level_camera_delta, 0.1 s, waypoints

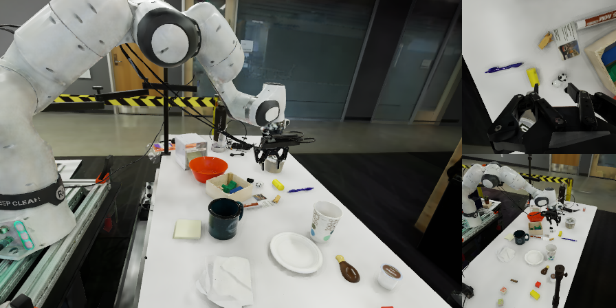R 204 420 843, 14 99 9, -98 15 -12, 57. Camera 531, 4 40 91, 100 -9 0

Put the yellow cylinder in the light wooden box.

R522509508502488501500
